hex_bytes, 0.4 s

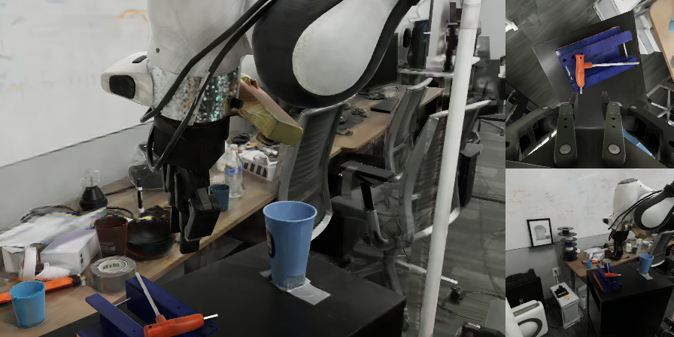R -79 271 588, -11 96 26, -39 -28 88, 35. Camera 493, 0 31 95, 100 0 0

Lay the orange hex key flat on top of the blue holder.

done
